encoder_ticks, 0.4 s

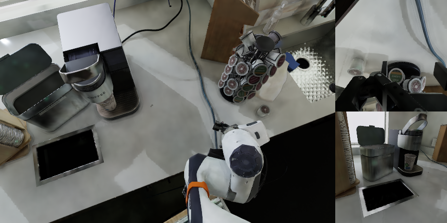R joints -48 -21 -4 -165 -12 176 10, 300 -365 143, 32 -42 -85, 79 62 -1, 70. Camera 226 -51 860, 32 -17 -93, -47 -88 0
1496,1809,1999,174,1914,4051,2158,70

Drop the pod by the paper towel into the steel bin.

1412,1974,2008,297,1886,4097,2183,70
